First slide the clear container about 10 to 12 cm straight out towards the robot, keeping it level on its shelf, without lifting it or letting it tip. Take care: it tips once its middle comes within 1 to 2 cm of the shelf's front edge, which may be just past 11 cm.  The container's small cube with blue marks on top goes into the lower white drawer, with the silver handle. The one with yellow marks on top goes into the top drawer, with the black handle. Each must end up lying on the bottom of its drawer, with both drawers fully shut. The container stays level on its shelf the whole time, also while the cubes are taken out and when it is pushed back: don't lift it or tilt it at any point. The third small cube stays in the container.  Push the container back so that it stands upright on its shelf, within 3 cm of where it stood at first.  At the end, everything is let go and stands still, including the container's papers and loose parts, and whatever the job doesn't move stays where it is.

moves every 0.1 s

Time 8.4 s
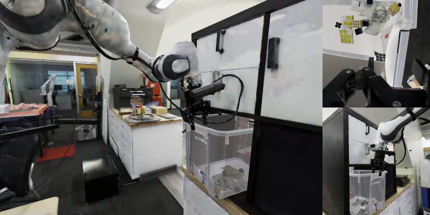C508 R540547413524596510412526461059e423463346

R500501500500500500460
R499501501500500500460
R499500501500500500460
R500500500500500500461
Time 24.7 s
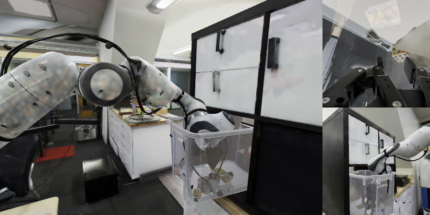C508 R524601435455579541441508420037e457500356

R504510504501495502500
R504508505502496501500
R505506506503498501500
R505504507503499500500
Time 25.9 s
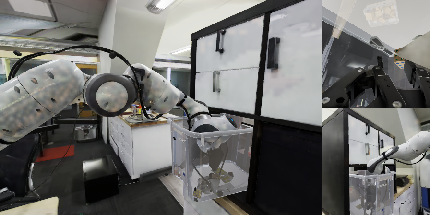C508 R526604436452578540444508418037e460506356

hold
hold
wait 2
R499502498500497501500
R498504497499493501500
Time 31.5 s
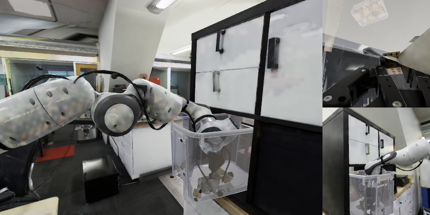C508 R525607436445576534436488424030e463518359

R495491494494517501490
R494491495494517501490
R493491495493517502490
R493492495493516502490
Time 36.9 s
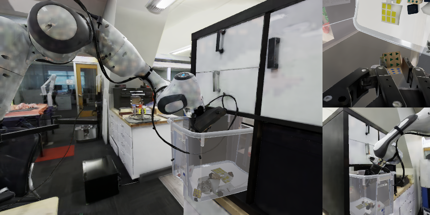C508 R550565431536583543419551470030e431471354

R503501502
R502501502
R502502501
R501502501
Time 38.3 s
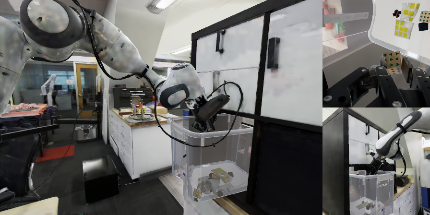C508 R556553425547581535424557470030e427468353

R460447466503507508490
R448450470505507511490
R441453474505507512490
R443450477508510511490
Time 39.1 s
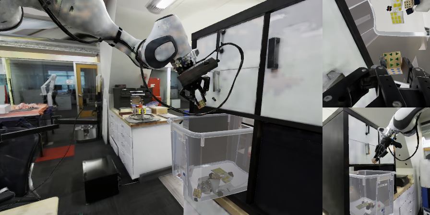C508 R540517414547580537413550502029e410455331

R480446491517520503490
R482446494517520502490
R484445494517520502490
R486443494516520501490
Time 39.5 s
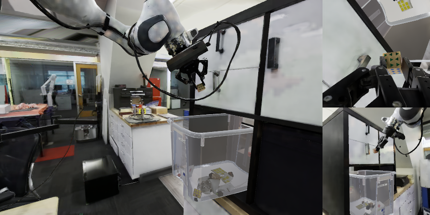C508 R538500412554574539416545530029e404454324

R489440494516520500490
R492435494516520500490
R494432495517520500490
R495428496516519500490
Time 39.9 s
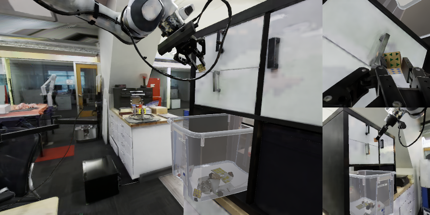C508 R538479411563566540426538555029e400453320

R496426496516518500490
R498424498514515500490
R500424499513513500490
R502423501512510500490
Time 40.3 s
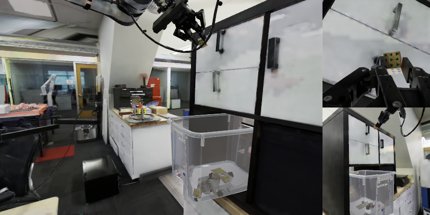C508 R537455410570559540436527572029e399453320

R505423503511508500490
R510424506511507499490
R513426510512506499490
R525437519513506500490
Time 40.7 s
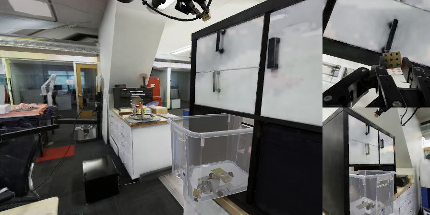C508 R539432409575552541444519580029e403454324

R537447526514506500490
R546469531512505500490
R551487534510504499490
R548499531508503500490
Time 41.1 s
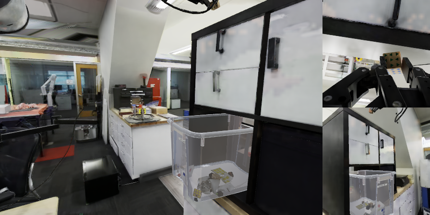C508 R550423415578547542449509586029e413457334

R543501527508503499490
R536499522507502498490
R530497518506501498490
R522496513505500498490
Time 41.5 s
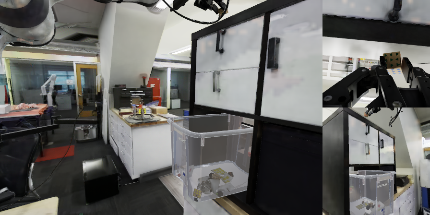C508 R560425421579545541452504588029e423462342

R518497510505500498490
R515498508504500498490
R513500507504499499490
R510500505503499499490
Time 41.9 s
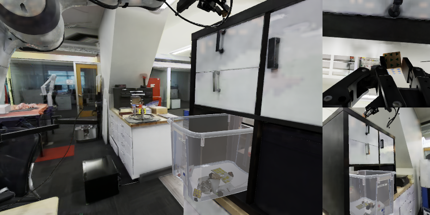C508 R563425424580543541453503588029e426464345

R510500504503499499490
R509501504503499499490
R509502504503499499490
R510504504503499499490
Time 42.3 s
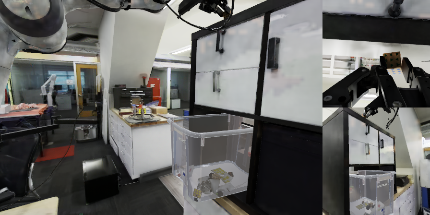C508 R565426425581542541454502589029e427465345

R508502503503499500490
R506501502
R505499501
R504498500
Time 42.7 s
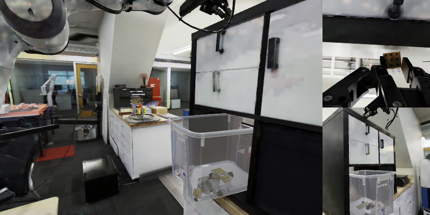C508 R566427425581542541454501589029e428466346

R503498500
R503498500
R503499500
R502499501
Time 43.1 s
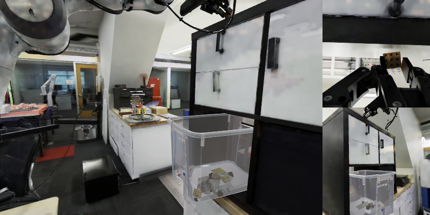C508 R567427425581541542454499589029e429466346

hold
hold
hold
hold
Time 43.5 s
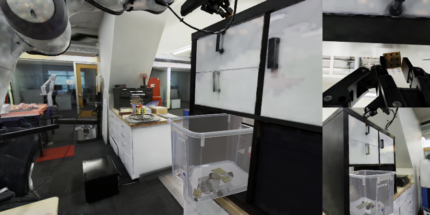C508 R567427425581541543453499588029e429466346

hold
hold
R499501500500500500519
R499501500500500500519
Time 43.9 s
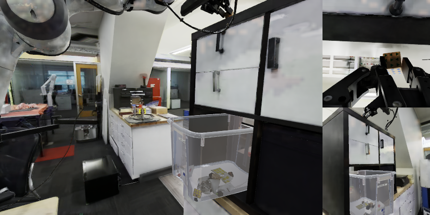C508 R567427425581541543453500588033e429466346

R499501500500500500519
R499501500500500500512
hold
hold
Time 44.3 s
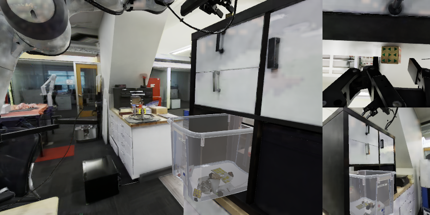C508 R567426425581540543453500588048e429466346

hold
R500502499
hold
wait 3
R486495492
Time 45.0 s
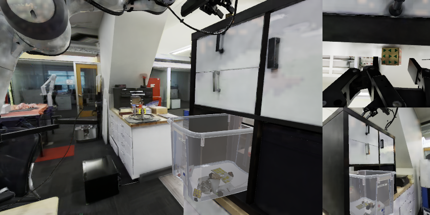C508 R567427425581540543453500588048e429466346

R473491486
R461488480
R464491483
R463508483499500504500
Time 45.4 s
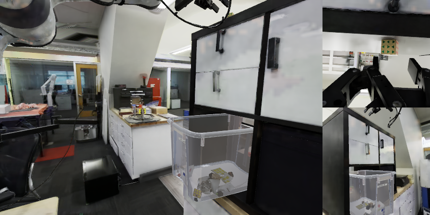C508 R560422422581539544452501588048e421461341

R465525483499501505500
R465537482499501505500
R471533486500501504500
R473538487500501505500
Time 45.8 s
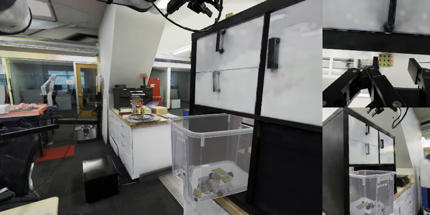C508 R552429418580542543452501588048e412456334

R476542487499501505500
R477547487499501505500
R482537489500501504500
R487538491500501504500
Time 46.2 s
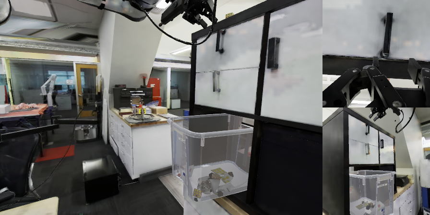C508 R548442416578546542452501588048e406454328

R492540493500501504500
R495546494500502504500
R497536495500502503500
R499537496500502503500
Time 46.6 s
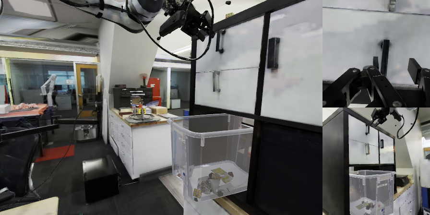C508 R546454417576550542451501587048e404454326

R501537496500502503500
R503541495500503503500
R503532494501503502500
R504533495500503503500
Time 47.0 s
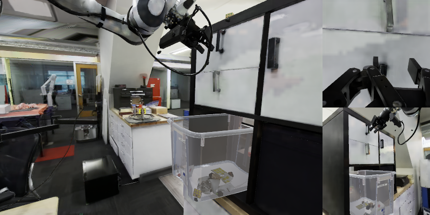C508 R546467417575552541451501587048e404454326

R505536496500502503500
R506541496500502503500
R507532497500503502500
R510534498500503502500
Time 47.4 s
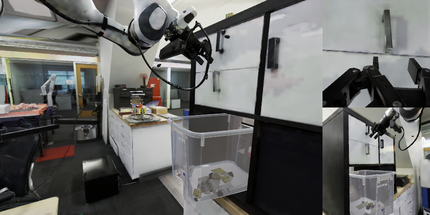C508 R546478417573555541451501587048e404454326

R512535499500503502500
R514540500500503503500
R513531500501503502500
R521527504501503501500
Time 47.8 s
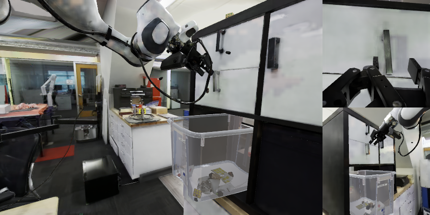C508 R548490418572557540451501587048e407454329

R529524509
R528518508
R529513509502503500500
R530508509502503500500
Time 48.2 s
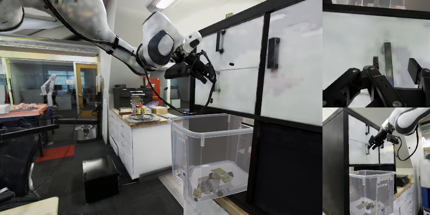C508 R552498420572558539451502587048e411456332

R525501507502503501500
R521496505502502500500
R516494503
R514493502
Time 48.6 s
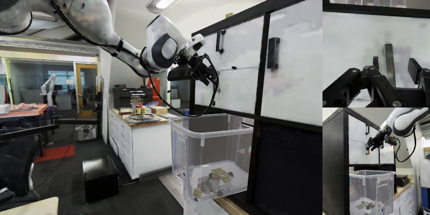C508 R554499421572558539452501588048e413457334

R513493501501502500460
R512493501501502500460
R511495501501501500460
R508498501501501501464
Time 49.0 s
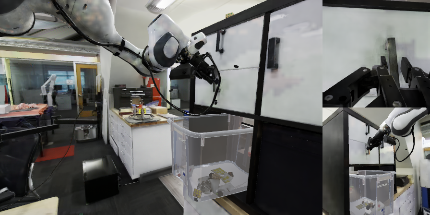C508 R557497422573556539453500588022e414457335

R504500500500501501473
R501501500499500501482
R501501498500501501485
R501501498500501501485
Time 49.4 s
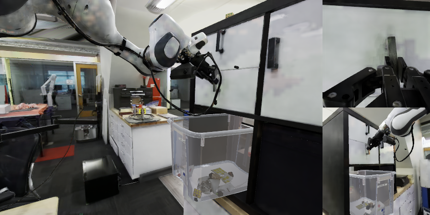C508 R557497422572557539452500588015e415457336

R501501498500501501485
R501501498
R501501498
R501501498
R501501498
R495501495
R488501491
R476501485
R464501478
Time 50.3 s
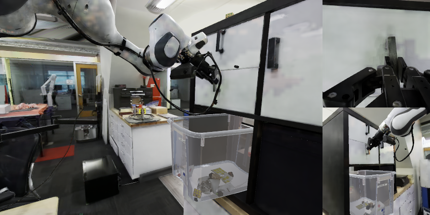C508 R557497422572557539452501588015e414457335

R451501471
R440502466
R438502465
R434502463
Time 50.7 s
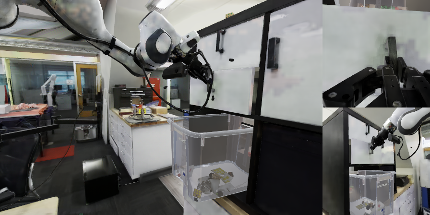C508 R548497417573558538453502588014e408455329

R434502463
R436502464
R448502471
R453502473
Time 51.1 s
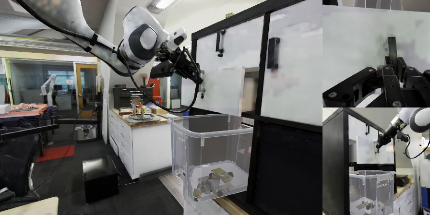C508 R537497411572558538452502588014e398453321

R458501476503501500490
R461501478503501500490
R463501479503501500490
R467501481503501500490
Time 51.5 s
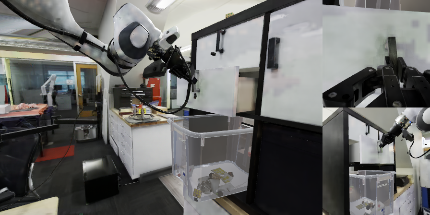C508 R531497408572558538452502588014e393453318

R469501482503502500490
R471501484503502500490
R472501484503502500490
R473501484
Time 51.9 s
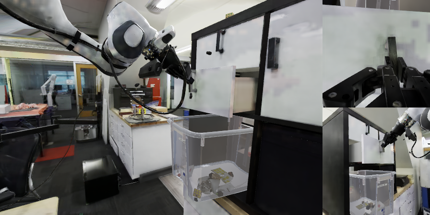C508 R528497406572558538452502588014e389453315

R473501484
R475501486
R478501487
R480501488
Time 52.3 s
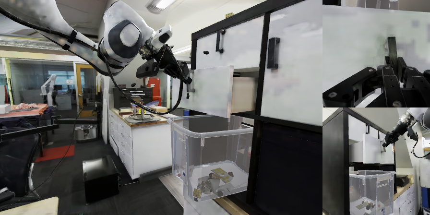C508 R525497405572558538452502588014e387453314

R482501489
R483501490
R483501490
R483501490
R483501490
R480501489
R478501487
R477501487
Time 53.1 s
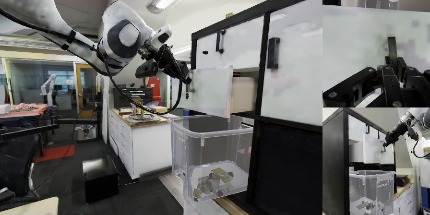C508 R525497404572558538452502588014e387453313

R475501486
R475501486
R477501487
R479501488
